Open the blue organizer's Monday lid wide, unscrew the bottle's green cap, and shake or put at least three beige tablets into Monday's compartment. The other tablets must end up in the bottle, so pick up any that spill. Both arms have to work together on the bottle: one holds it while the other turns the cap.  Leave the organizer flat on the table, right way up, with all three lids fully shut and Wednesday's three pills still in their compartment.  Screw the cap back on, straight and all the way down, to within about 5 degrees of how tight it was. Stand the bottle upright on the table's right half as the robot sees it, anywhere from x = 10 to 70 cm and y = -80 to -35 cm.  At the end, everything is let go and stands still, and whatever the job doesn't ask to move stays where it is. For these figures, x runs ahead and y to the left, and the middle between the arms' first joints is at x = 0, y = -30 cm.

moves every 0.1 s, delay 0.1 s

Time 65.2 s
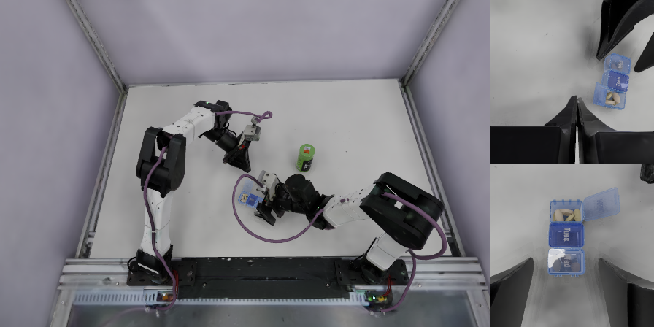C560 R502732344420549535540501592072 L497723367575555463481464409000

L501503499
hold
L500498501
L500498501
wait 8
R500500500500500500460 L502502498
R500500500500500500460 L504505494500501499500
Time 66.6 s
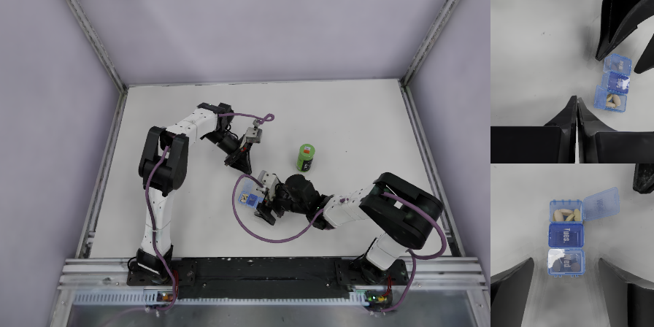C560 R502732344420549535540501592066 L498725367574555461481462410000

R500500500500500500460 L502505492
R500500500500500500462 L501502490
R500501500500500500462 L500499489
R500502500500500500462 L499495488
L497489483502501498500
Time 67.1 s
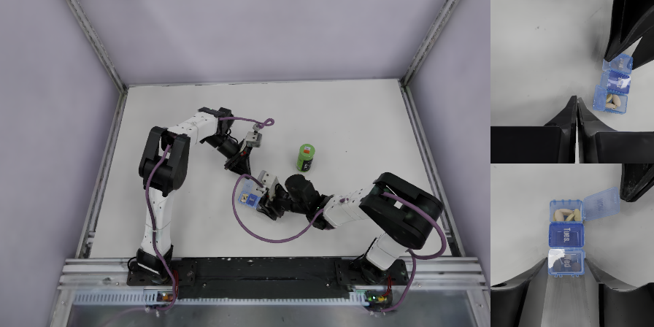C560 R502732344420549535540501592039 L497729364574554460481459410000

L495482479503501498500
R501502499 L494479476504501497500
R501502499 L493481474504501497500
R501502500 L493490473503501498500
R501502500 L492497472
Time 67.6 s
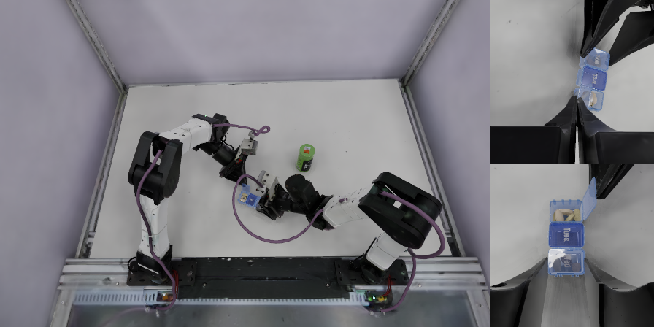C560 R501732344420548535540501592039 L494726355574554460481460410000

R501502500 L495505478
R502502500 L497509484
R502502500 L500510494503500498500
R502502500 L502511498503500498500
R501502500 L503510500503501498500
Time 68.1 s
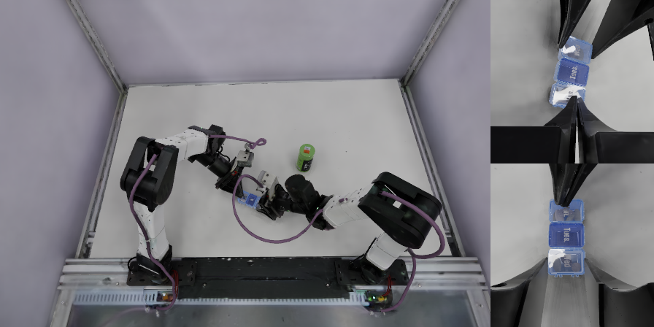C560 R501732344420548535540501592039 L491729348574554460481459411000

R501502499 L502514501503501499500
R501502499 L496501504503501500500
L492491506503501501500
L489484508503502501500
L489479509503502501500
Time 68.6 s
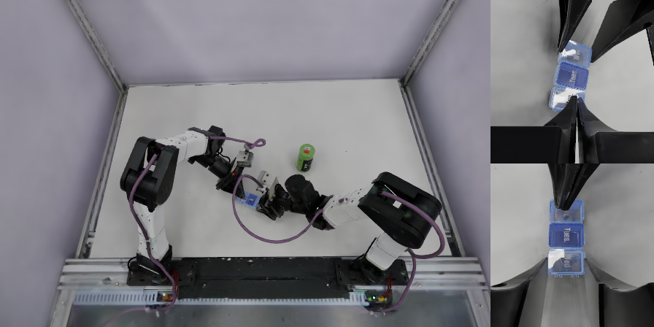C560 R501732344420548535540501592039 L492729348576552460480460411000

R501502499 L487479510503502501500
L486483507502502502500
R501501500 L486487505502502502500
R501501500 L487489504502502502500
L488491503502502502500
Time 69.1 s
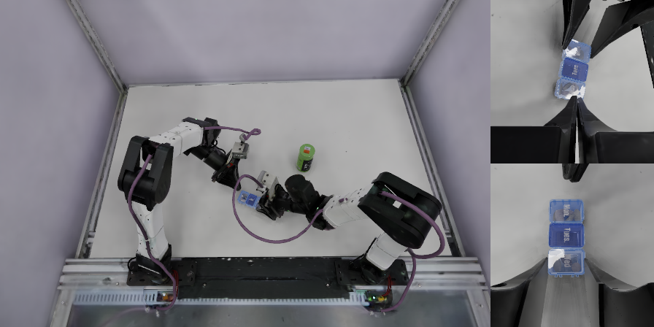C560 R501732344419548535540501592039 L489723352576552461480461410000

L489492504502502502500
L489492505502502502500
L490493505502502502500
L491495503501502502500
L493498501501502502500
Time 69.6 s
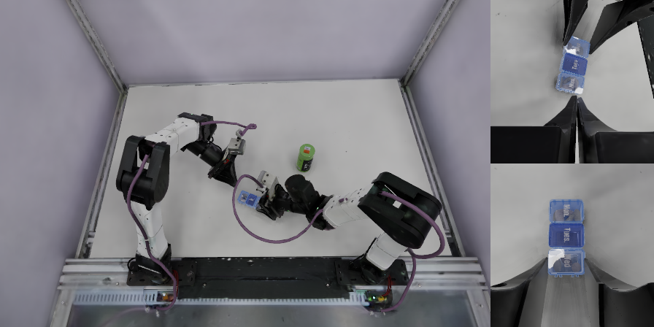C560 R501732344419548535540501592039 L487719353576552461480462410000

L494500500501502502500
L494501500501502502500
L494502500501502502500
L494502500
L495501501
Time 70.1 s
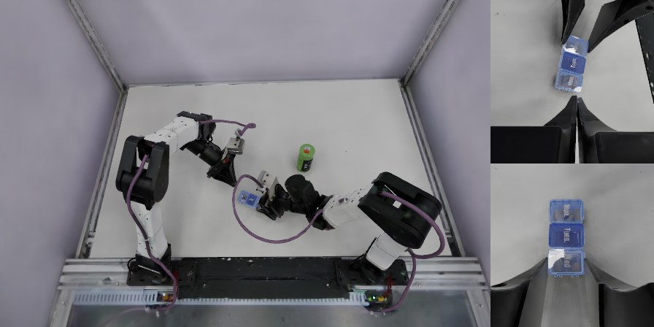C560 R501732344419548535540501592039 L486719353576552461480462410000

L497501501
hold
hold
hold
hold
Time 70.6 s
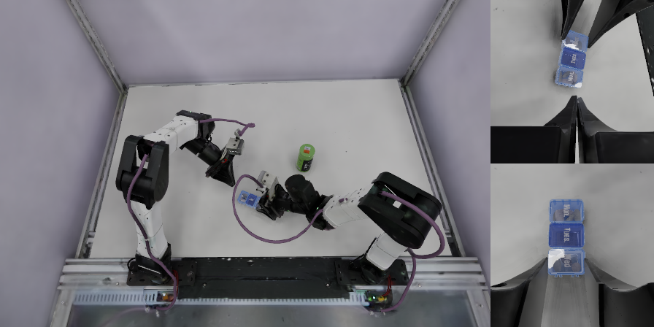C560 R501732344419548535540501592039 L485719353574554460479462410000

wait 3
R501501499499500500534 L497496500503498499540
R501501499499500500534 L494493500507497498540
R505493497500500500532 L488487500512495497540
R505481498 L484480500518494495534
R508467498503500504500 L484476502521493495530
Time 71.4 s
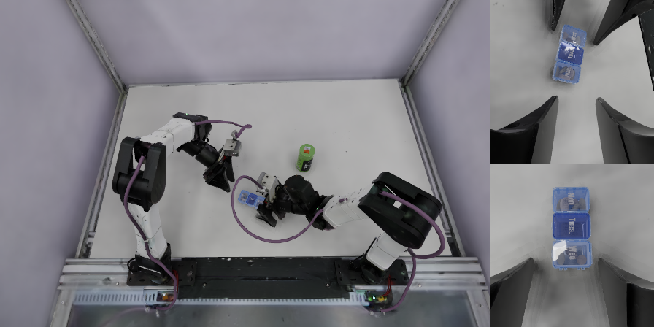C560 R503735342422552533540502592071 L482719353576554464481465408048

R509460498504500505500 L486478504521494495518
R507458501505501506500 L490484504518495496500
R504469502505501505500 L494492504512497497500
R503477502504500504500 L497498503507498498500
R503479503503500504500 L499500503504499499500
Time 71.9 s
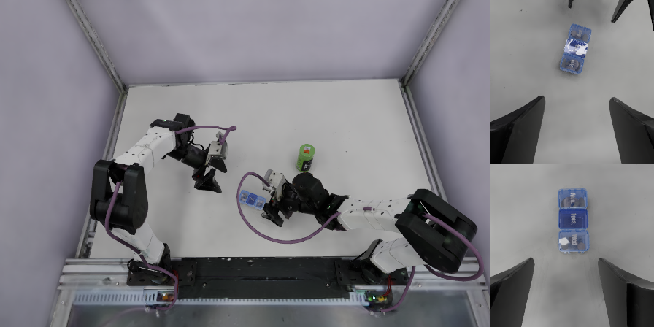C560 R508726340422553533541502591071 L477711353580556480486485402072

R502475505504500505500 L500501501503500499500
R499471506506500507500
R496470506507499508500
R495471506507499507500
R495472506506499507500
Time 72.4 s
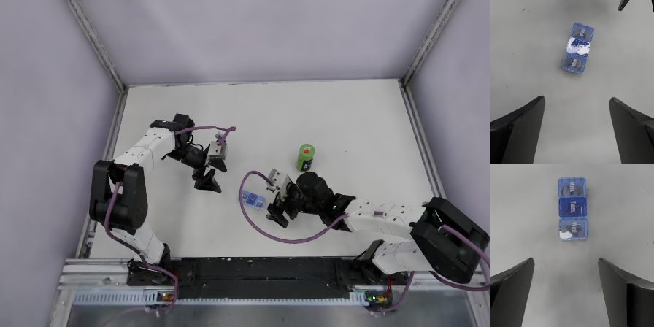C560 R511724338424555533542503591071 L477712354581556481486486402072

R495470507507499508500 L501497501
R492471509507499508500 L501497501
R490472511508499509500 L500498500
R489474511508498509500
R488474512508498509500
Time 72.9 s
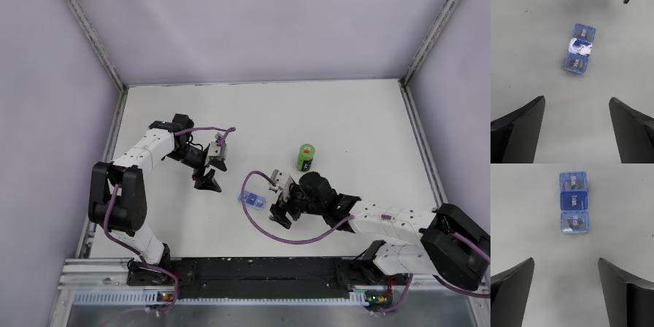C560 R513723337424557533542504591071 L477711354581556482486489402072

R488474512508498509500
R487474511508498509500
R487474511508499509500
R487475511508499508500
R489479510507500507500
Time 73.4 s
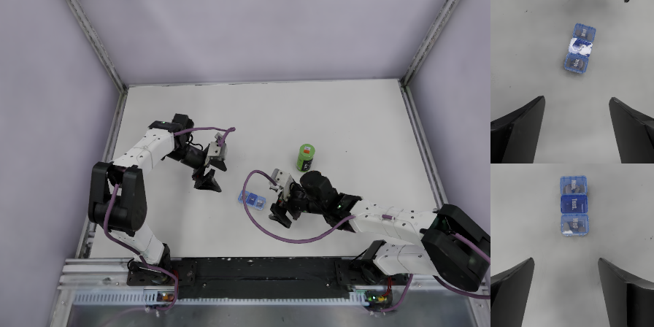C560 R512721338423554533541504591071 L477711354581556482486489402072

R493486507505500505500
R497494504502500502500
hold
hold
R501502499
